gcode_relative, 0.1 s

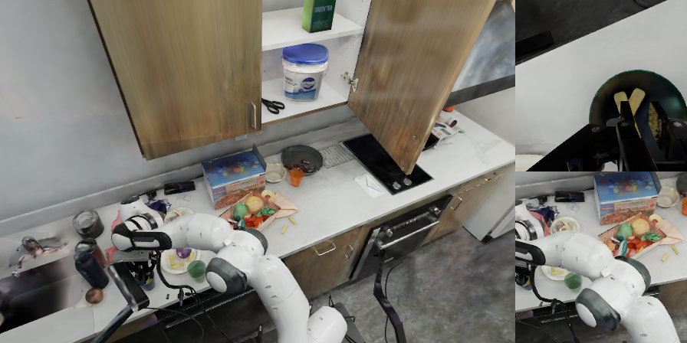R 510 463 79, -37 14 -92, 35 94 0, 20. Camera -202 247 1251, 66 -26 -70, -36 -93 0

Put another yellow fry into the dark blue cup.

G91 G1 X0.0 Y0.0 Z0.0 A0.0 B0.0 C0.0 S26.4
